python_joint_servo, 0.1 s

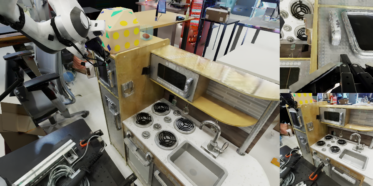R joints 30 4 3 -131 -33 160 55, 528 339 412, 48 10 -87, -14 99 4, 2. Camera 228 -339 761, 47 64 -61, 80 -59 0
arm.servo_j([0.530, 0.067, 0.045, -2.287, -0.575, 2.789, 0.954])
arm.gripper.move(0.002)

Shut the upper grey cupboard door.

arm.servo_j([0.543, -0.107, 0.083, -2.409, -0.292, 2.658, 0.727])
arm.gripper.move(0.043)
